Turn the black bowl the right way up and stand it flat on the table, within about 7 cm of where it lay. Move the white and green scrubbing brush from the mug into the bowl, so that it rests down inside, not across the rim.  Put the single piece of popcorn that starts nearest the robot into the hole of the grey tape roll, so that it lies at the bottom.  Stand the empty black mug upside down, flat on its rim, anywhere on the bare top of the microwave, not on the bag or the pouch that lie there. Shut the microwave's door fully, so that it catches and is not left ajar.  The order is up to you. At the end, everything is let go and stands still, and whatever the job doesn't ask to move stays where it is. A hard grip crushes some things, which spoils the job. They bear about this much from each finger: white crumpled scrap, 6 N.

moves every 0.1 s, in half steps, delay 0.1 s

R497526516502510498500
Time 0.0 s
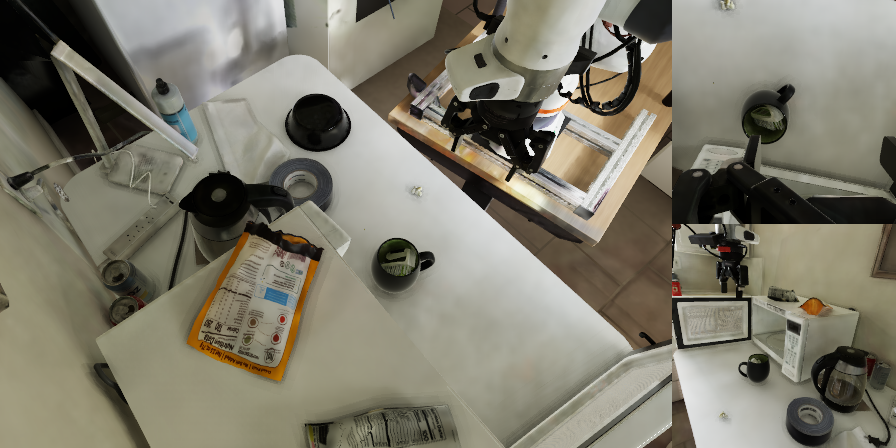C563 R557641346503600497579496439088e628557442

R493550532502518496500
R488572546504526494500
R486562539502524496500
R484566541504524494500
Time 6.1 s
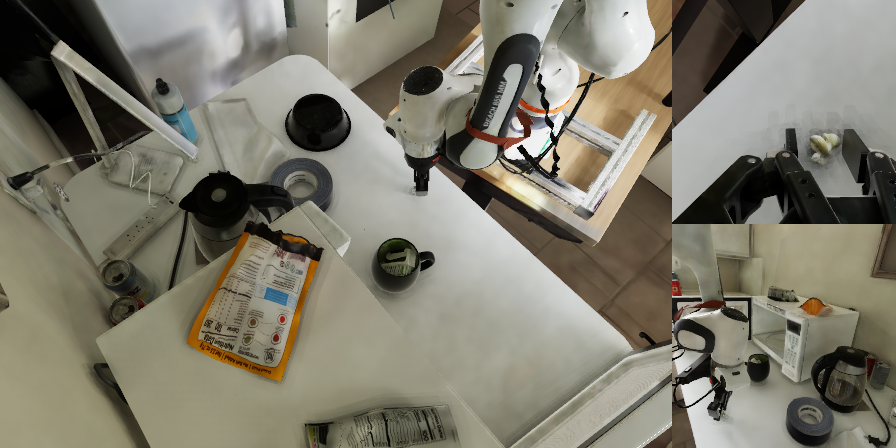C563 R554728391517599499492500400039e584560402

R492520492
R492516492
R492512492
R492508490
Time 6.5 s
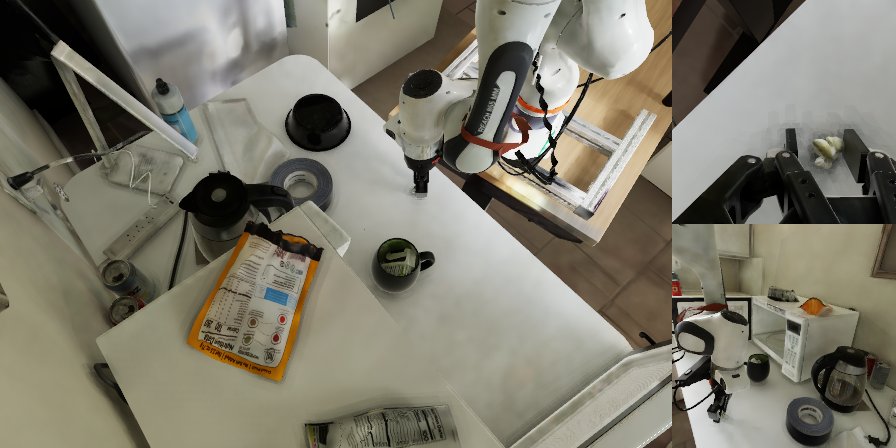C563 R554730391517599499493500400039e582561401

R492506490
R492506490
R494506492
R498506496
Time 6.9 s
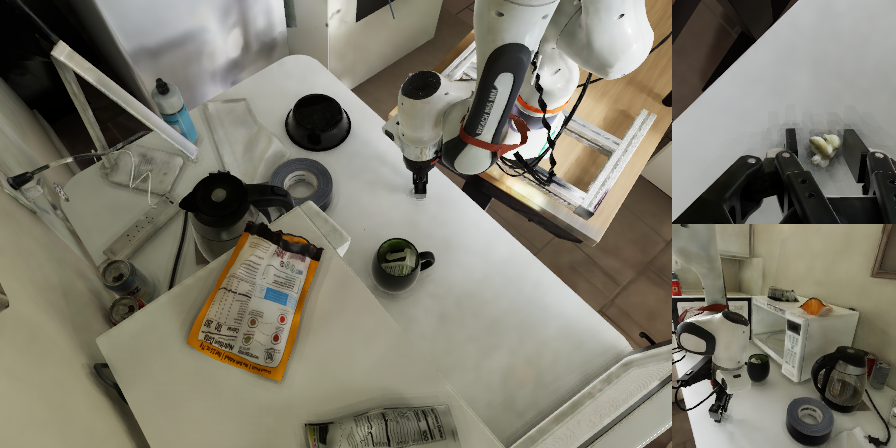C563 R554730390517599498492500400039e581562401

R500504498
hold
hold
hold
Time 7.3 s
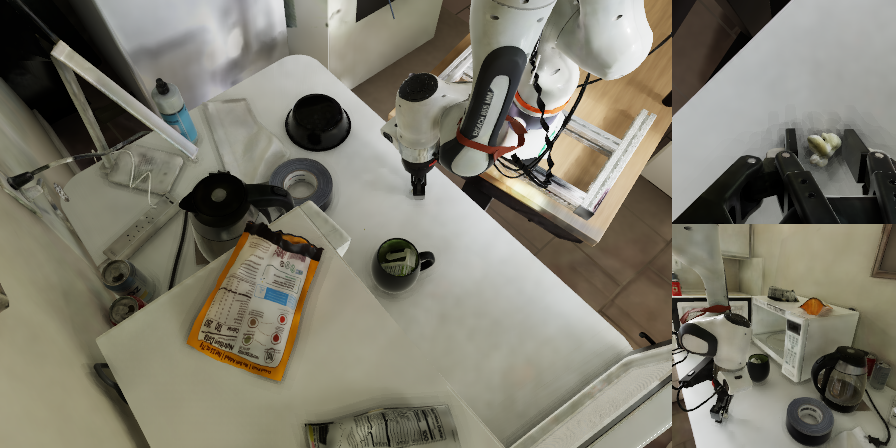C563 R553731390518598498492500400039e580562400

hold
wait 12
R500498500500502502484
R500498500500502502484
R500498500500500502487
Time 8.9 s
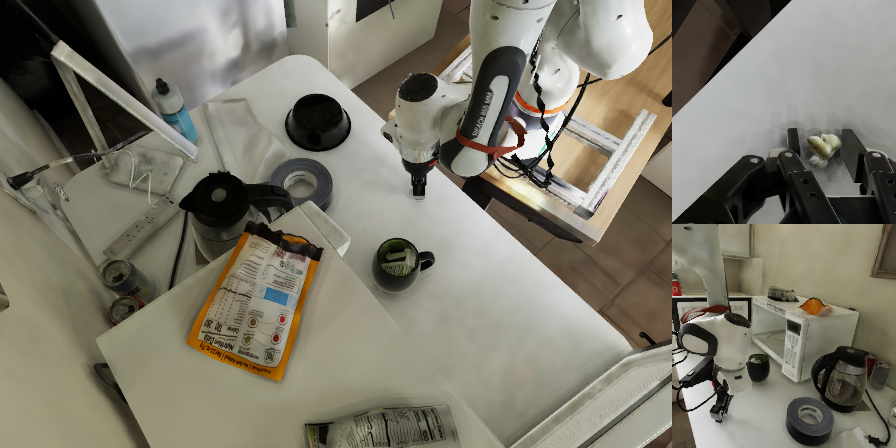C563 R553731390518598498492500400027e580562400

hold
R502494502
R506496504
R506496504
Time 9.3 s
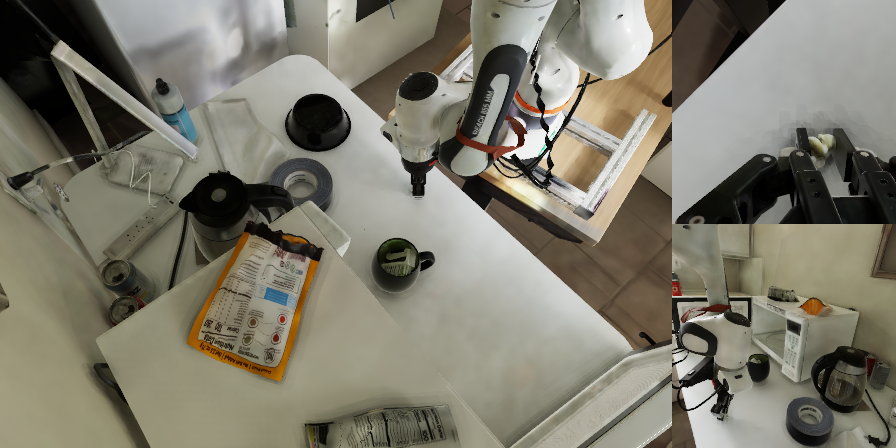C563 R553730390517598498492499400024e580562401

R506496504
R504498504
R504498504
R504498504
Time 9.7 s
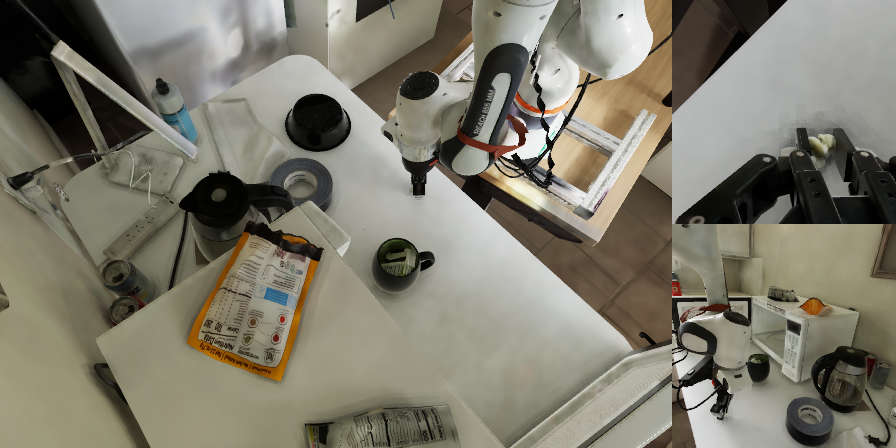C563 R553730390517599498492499400024e581562401

R504500504
R502500504
R500500504
R498500504
hold
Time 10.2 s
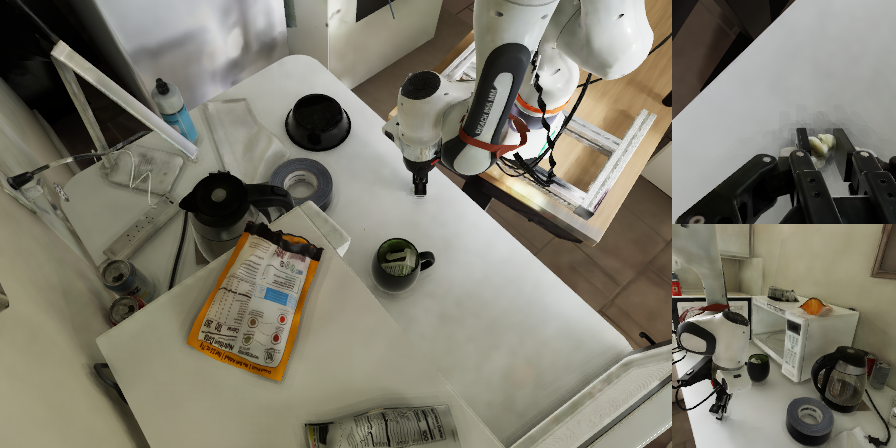C563 R554730390517598498493499400024e581562401

hold
hold
hold
R496474500
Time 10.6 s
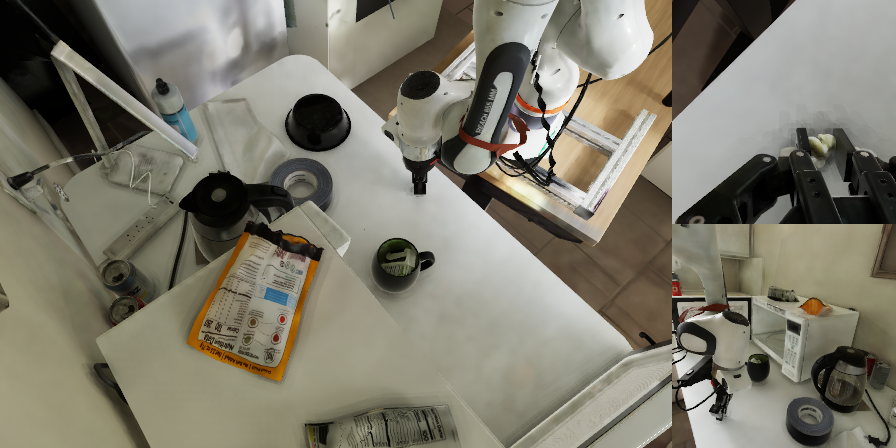C563 R554730390517599498492500400024e582561402

R492450500
R480416499500504500500
R470390497498508500500
R448398498496516504500
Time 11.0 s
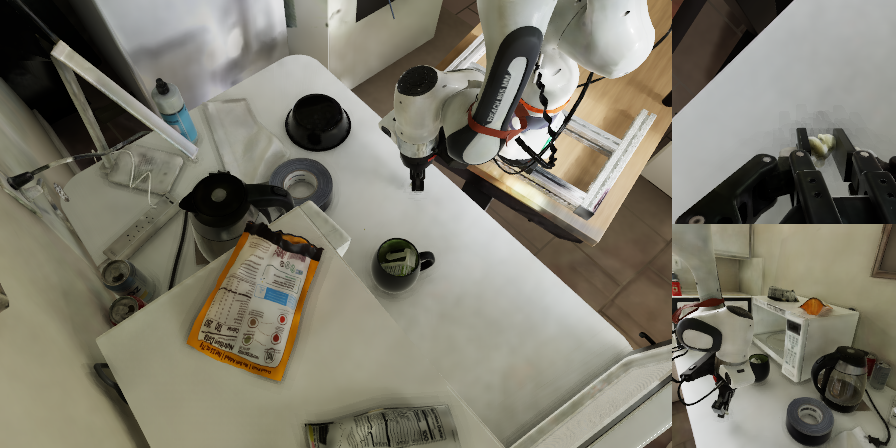C563 R550723391518598501492502400024e588558407

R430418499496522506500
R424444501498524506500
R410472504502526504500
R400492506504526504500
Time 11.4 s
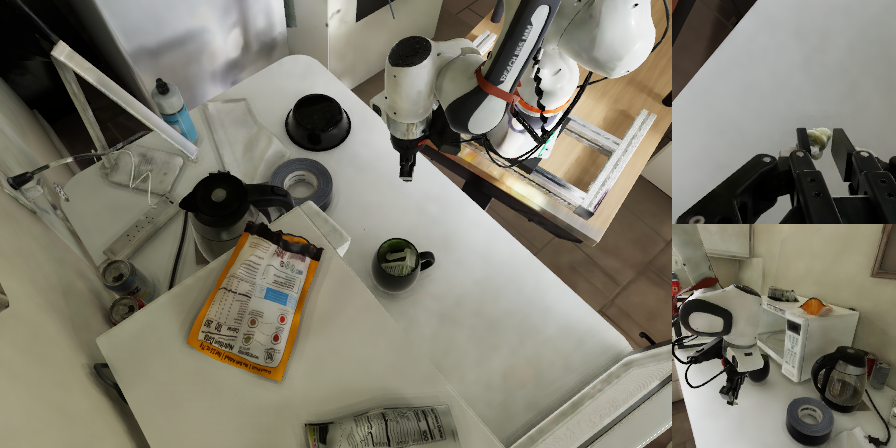C563 R541712390513599496481499402024e596554416

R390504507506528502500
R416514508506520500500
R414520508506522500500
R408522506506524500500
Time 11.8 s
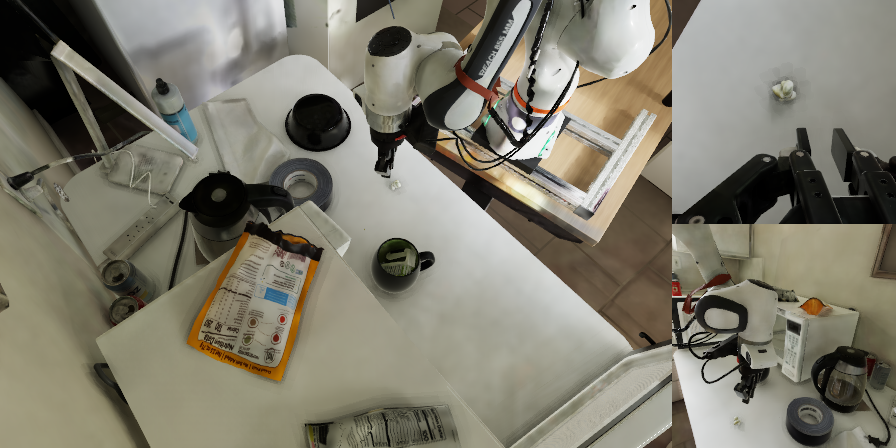C563 R529710391509599496470499405024e593555415

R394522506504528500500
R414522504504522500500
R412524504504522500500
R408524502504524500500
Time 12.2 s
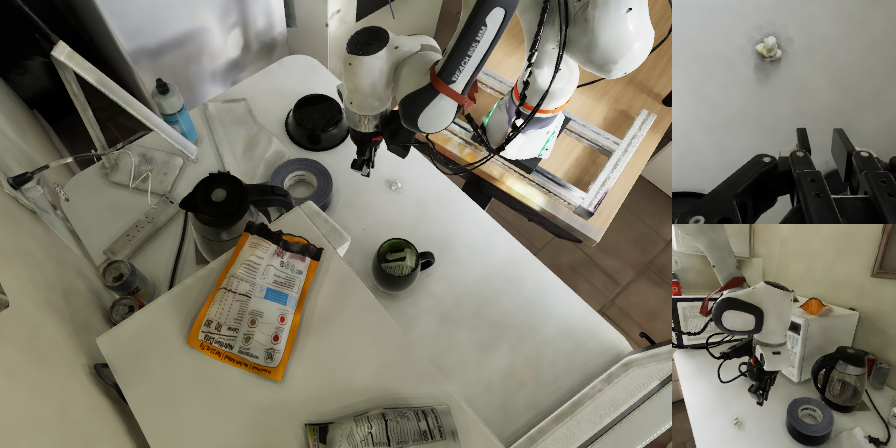C563 R518710391506600497459500409024e587557411

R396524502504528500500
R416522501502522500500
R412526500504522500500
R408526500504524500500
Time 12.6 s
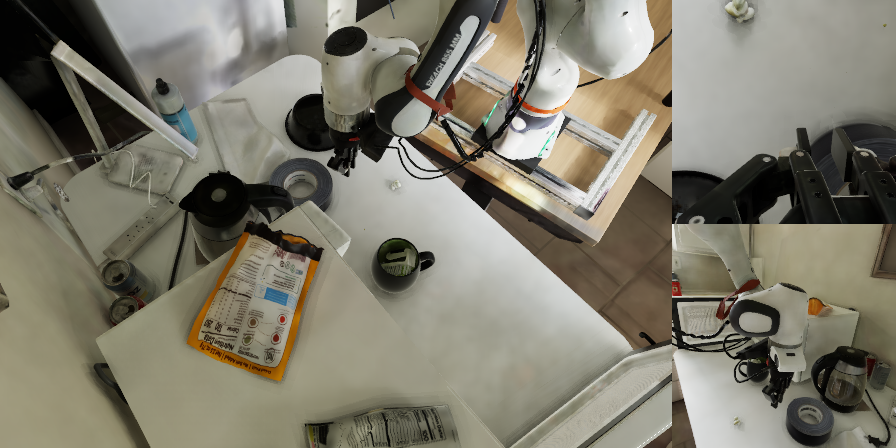C563 R506710392503600498449500414024e581560408

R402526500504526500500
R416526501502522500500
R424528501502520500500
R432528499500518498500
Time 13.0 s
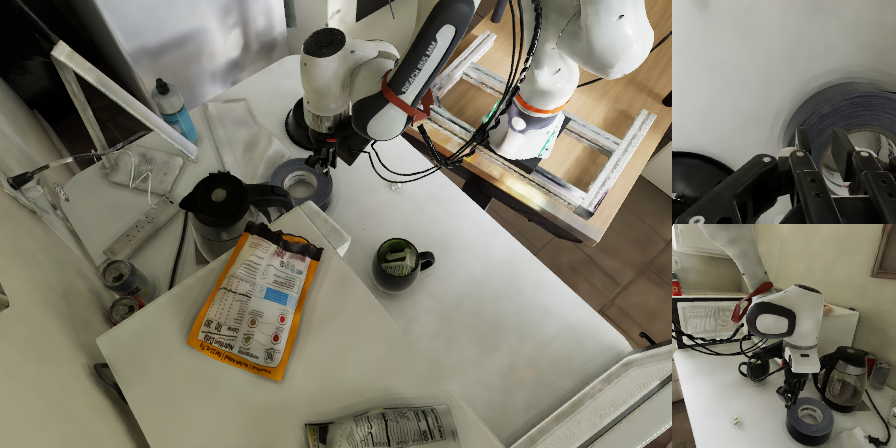C563 R495710392501600499439499420024e576563405

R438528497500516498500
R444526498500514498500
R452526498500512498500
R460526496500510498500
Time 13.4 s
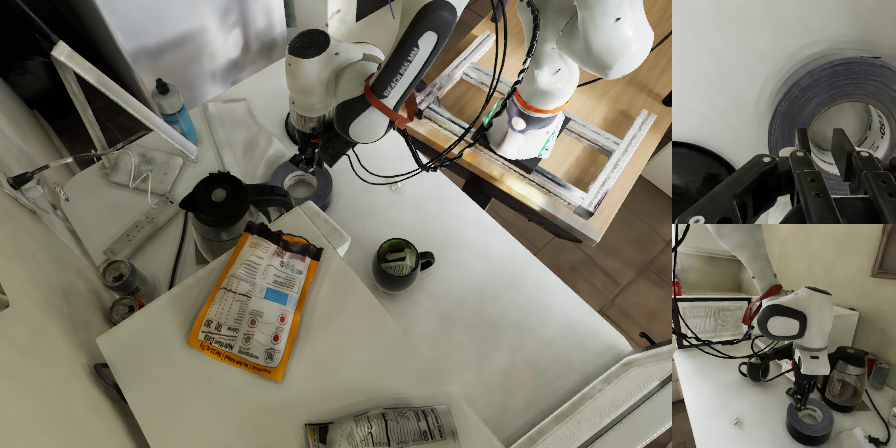C563 R489711392499600499434499425024e573565403

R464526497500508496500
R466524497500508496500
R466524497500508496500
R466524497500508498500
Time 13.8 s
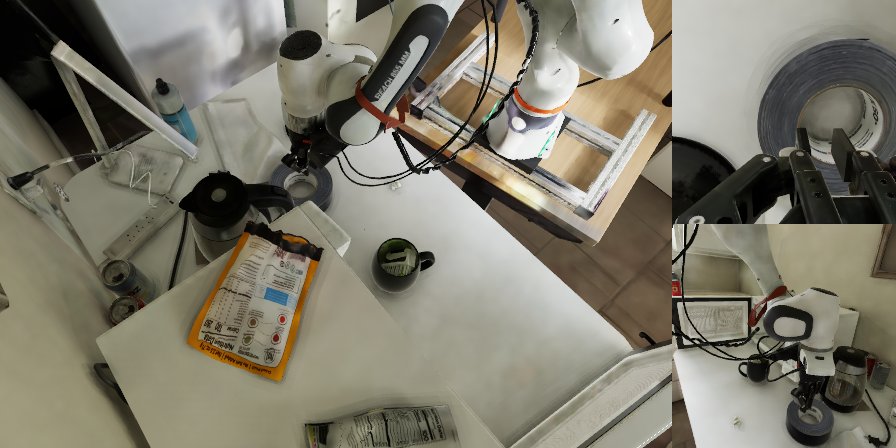C563 R485711392499600500431499427024e571566401

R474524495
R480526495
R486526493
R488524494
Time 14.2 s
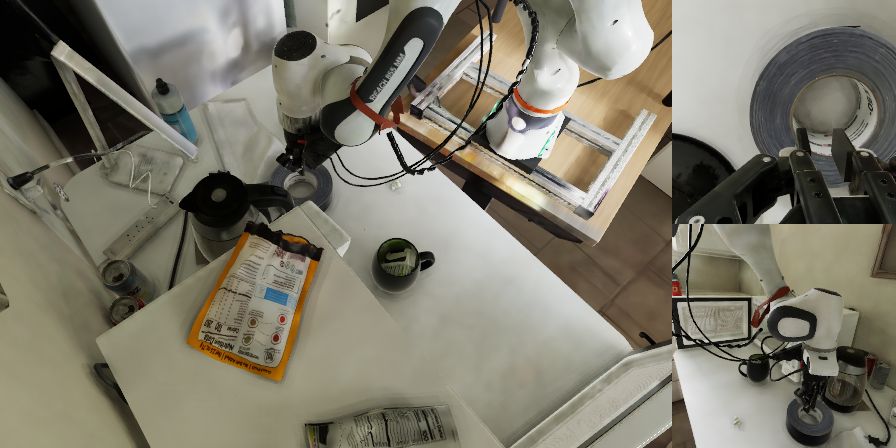C563 R483711393498600500430499429024e570567401

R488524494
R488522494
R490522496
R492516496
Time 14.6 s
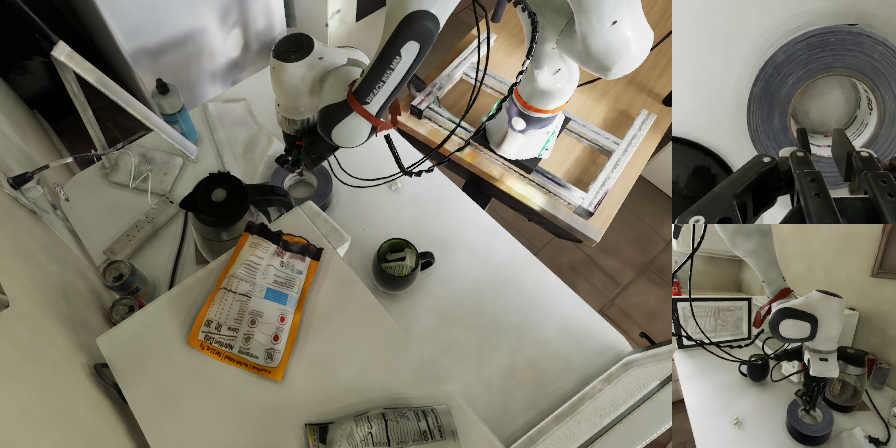C563 R482713392499600500429500430024e569569400

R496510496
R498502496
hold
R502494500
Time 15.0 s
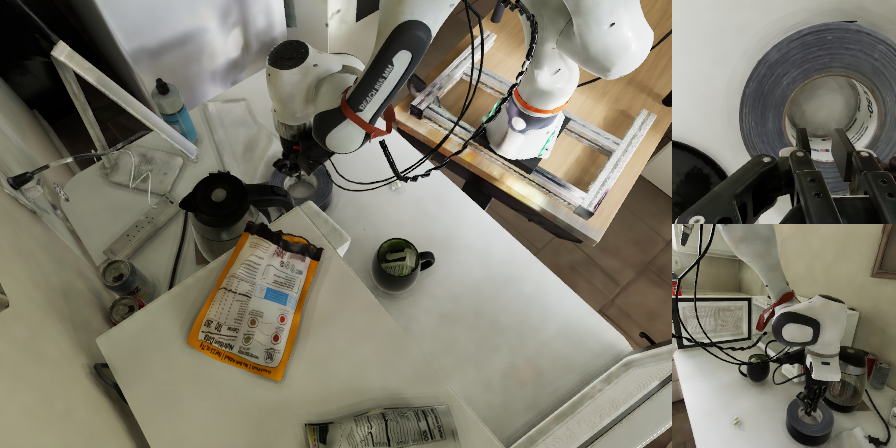C563 R481715392500600500429500429024e567570399

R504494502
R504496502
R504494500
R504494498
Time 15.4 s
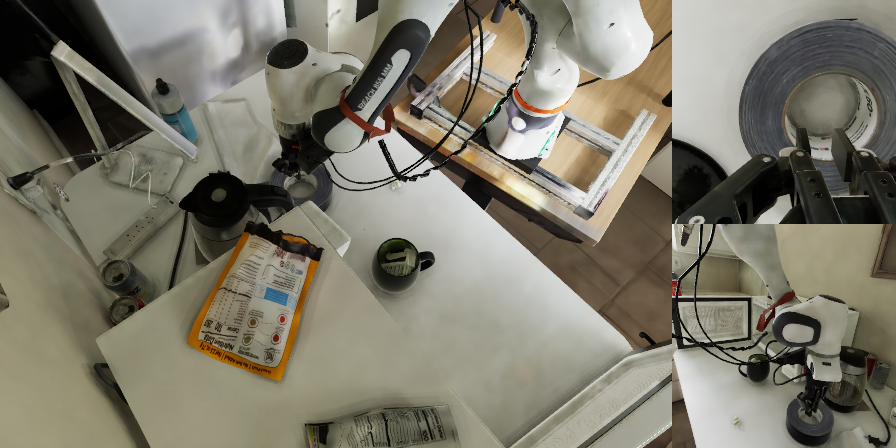C563 R481715392500600500430500429024e567570399

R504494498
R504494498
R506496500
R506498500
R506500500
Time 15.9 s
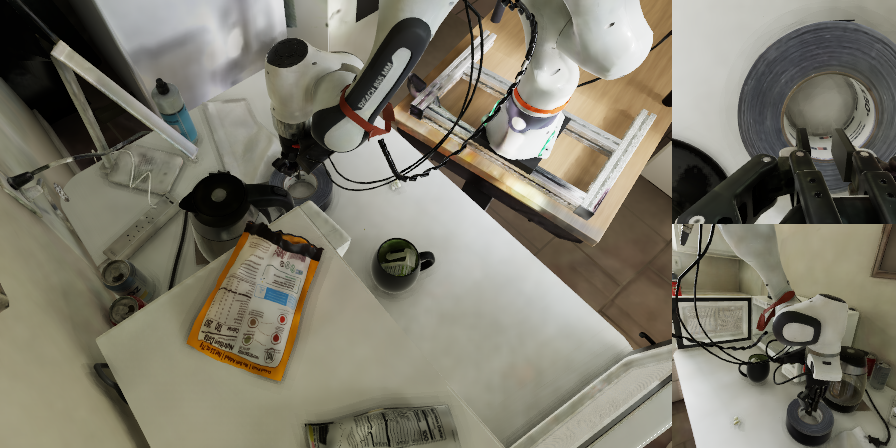C563 R481714392500600500430500429024e567570399

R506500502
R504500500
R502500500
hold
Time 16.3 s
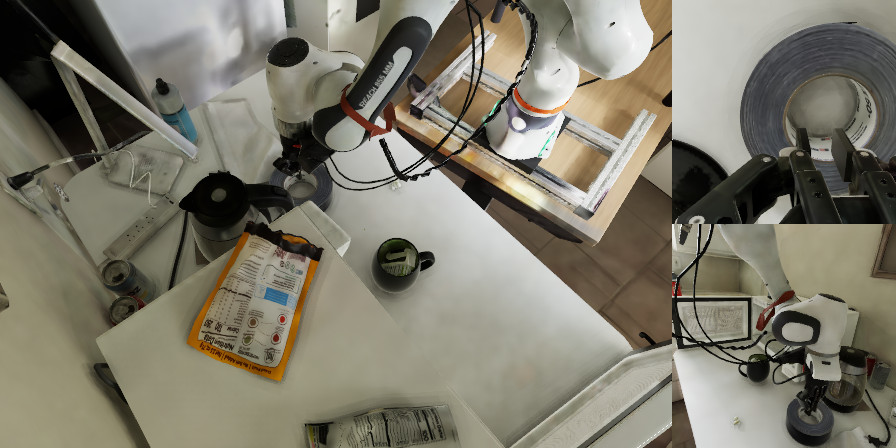C563 R482714392500600500430500429024e567570399

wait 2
R530502501
R560502500500502500500
R580502501500504500500
R592504500500506500500
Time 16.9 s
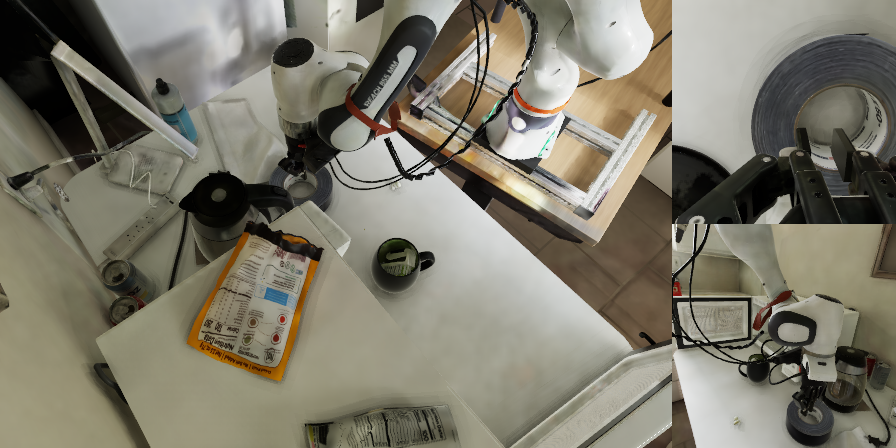C563 R488715392502600500430501429024e570568400

R598506498500506500500
R598508500502506500500
R574506501502506502500
R572502503502506504516
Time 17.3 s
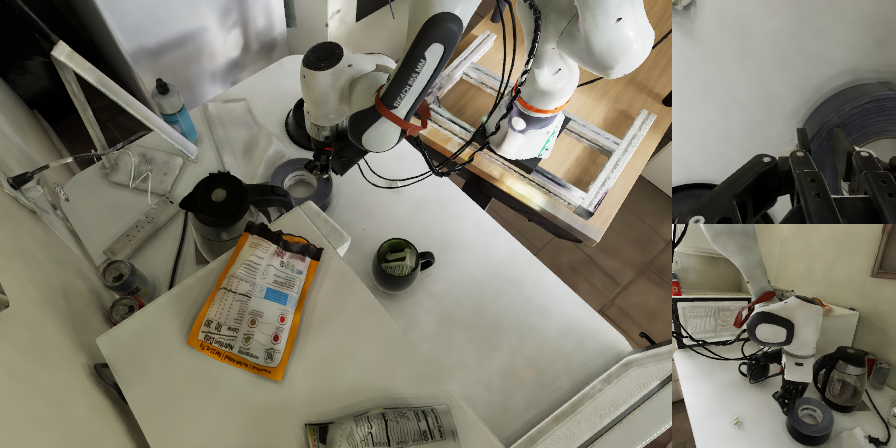C563 R502717392504600499428502430024e575564402

R576498507502506504516
R586498510502506504514
R568494509502504504505
R570492509502504506500
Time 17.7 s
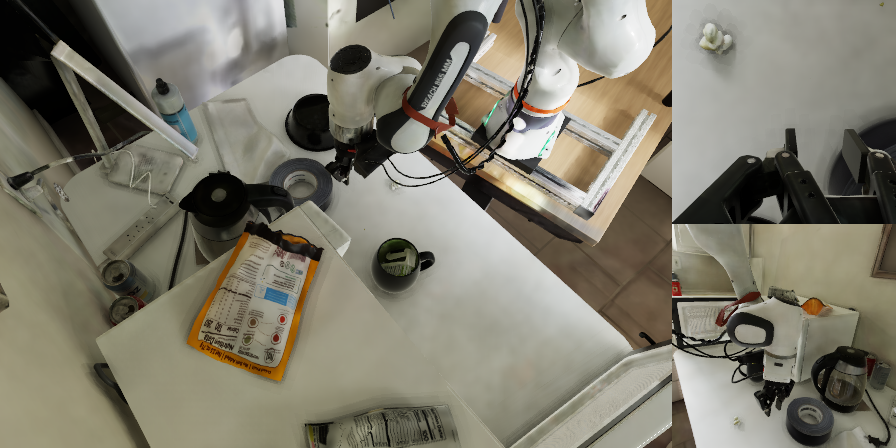C563 R514718392505600499427503432040e580561404

R574490511502504506500
R580490511502504506500
R568490511500504506500
R558492508500504506500
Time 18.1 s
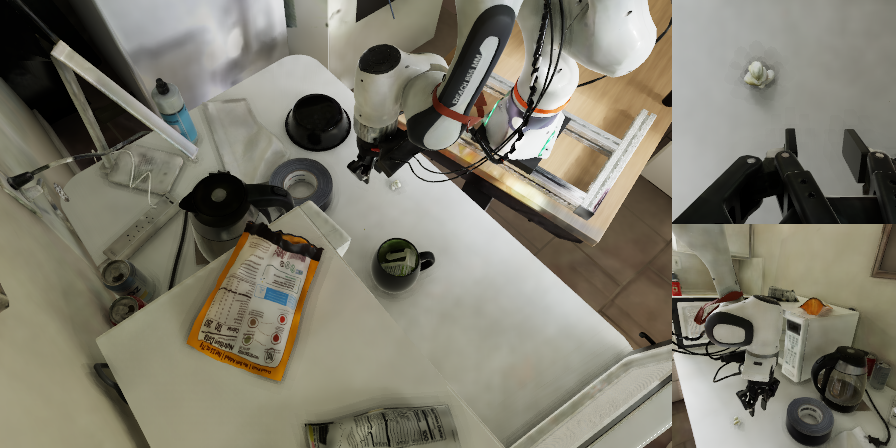C563 R526718393504600500427503432040e585559407

R546496506500504506500
R538500506500504506500
R530500505500504506500
R522500503500504506500
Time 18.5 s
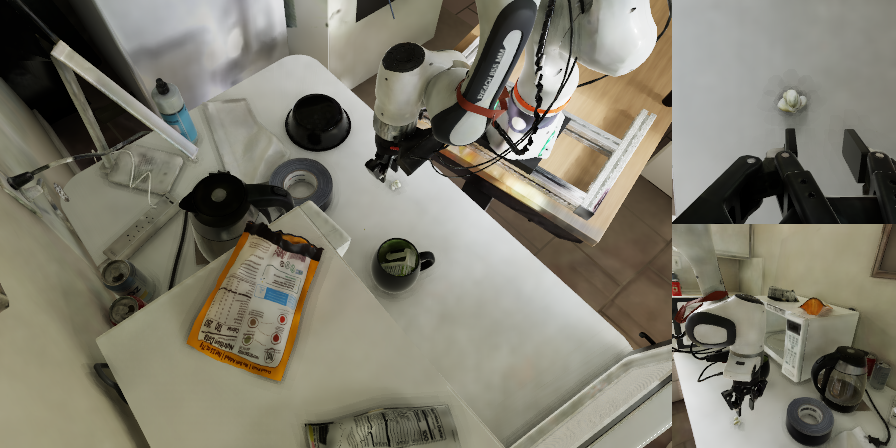C563 R534719394503600500426502433040e588557409

R514500503500504506500
R510500500500502506500
R508500500500502506500
R508500498500504506500
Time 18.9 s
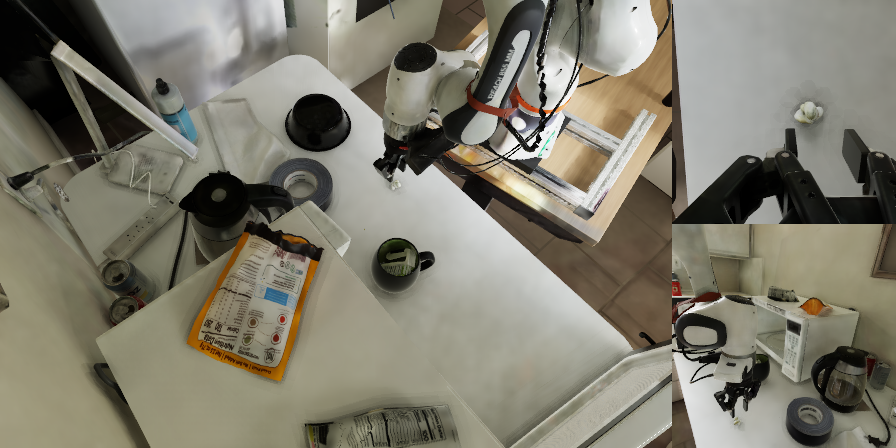C563 R538720395503600500426502433040e589557410

R508500498500504506500
R502498496500504506500
R498496494
R492494494
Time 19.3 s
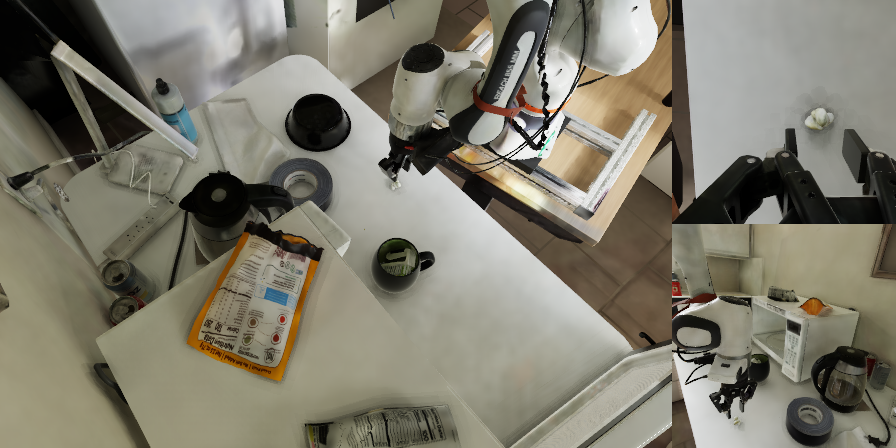C563 R540720395502600500426501433040e590556410

R490494494
R488494496
R488496496
R490496498
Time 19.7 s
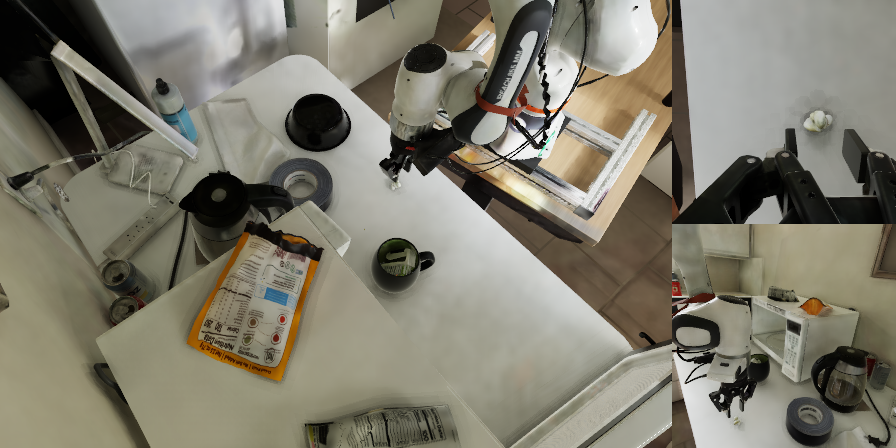C563 R540720395501600500425500434040e590556410

R494498500
R496500502
hold
hold
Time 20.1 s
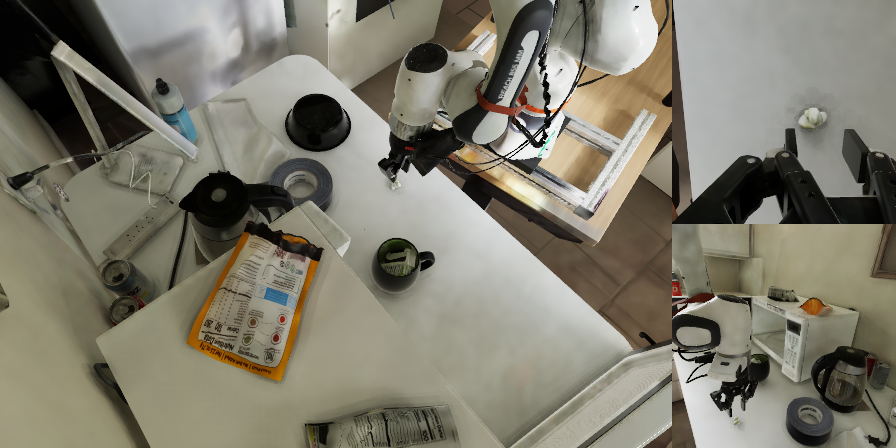C563 R539719395500600499425499434040e590556410

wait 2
R500518500500496500500
R502534498
R502544498502494498500
R502552502504492498500
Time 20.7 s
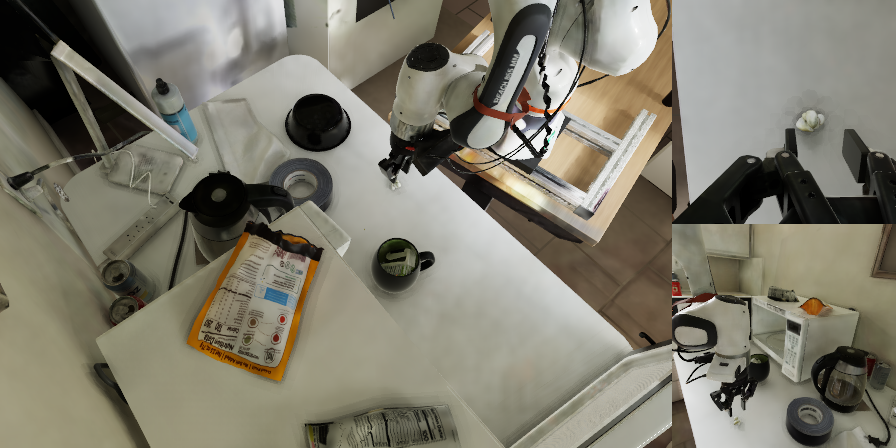C563 R540721394499600498425498434040e589557408

R496552504504492496500
R492548502502494496500
R492544500502496496500
R492536498
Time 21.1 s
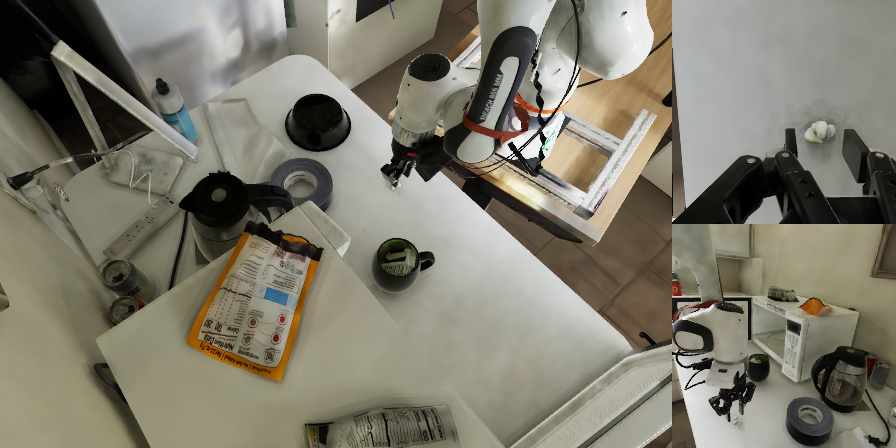C563 R540725394499600499426499432040e583560404

R494534496
R494534494
R494534494
R494530496
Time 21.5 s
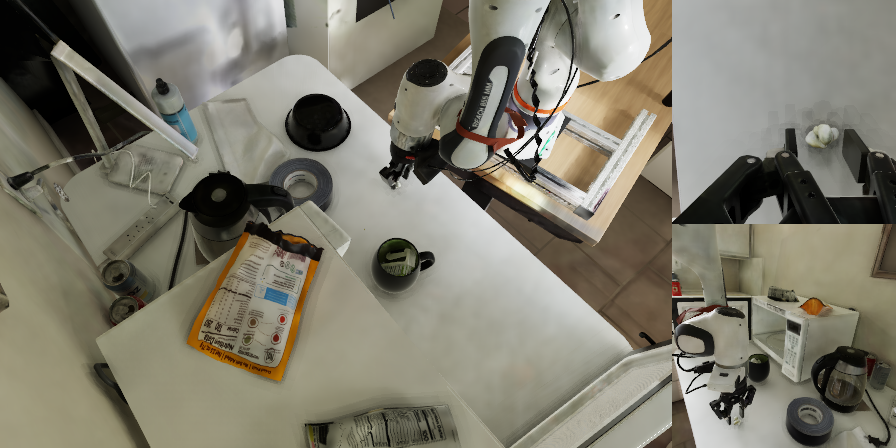C563 R540728395499600500427499432040e579562403

R496526496
R496520496
R496518494
R496516492
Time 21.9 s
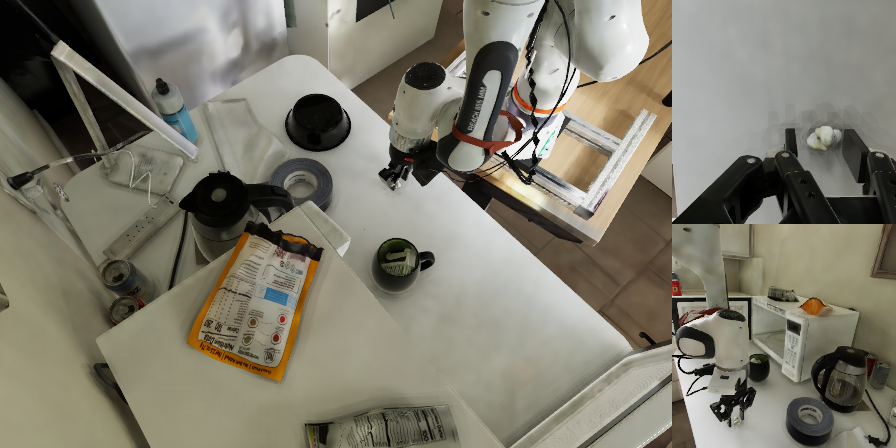C563 R540729395499600500427500432040e577563403

R498514492
R498514494
R498512498
R498508500
